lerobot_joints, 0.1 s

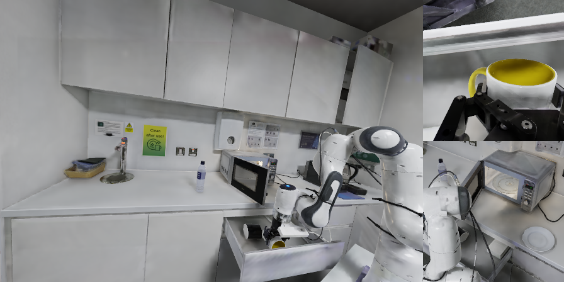R joints 10 11 20 -153 -26 165 77, 350 228 -119, 6 -3 -100, 39 92 -1, 81. Camera -20 915 469, 86 -51 -10, -50 -86 11
{"j1.pos": 9.6, "j2.pos": 11.0, "j3.pos": 20.5, "j4.pos": -153.0, "j5.pos": -25.9, "j6.pos": 164.8, "j7.pos": 77.1, "grip.pos": 92}

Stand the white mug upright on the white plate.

{"j1.pos": 7.7, "j2.pos": 9.5, "j3.pos": 22.1, "j4.pos": -153.3, "j5.pos": -24.0, "j6.pos": 163.3, "j7.pos": 73.1, "grip.pos": 46}
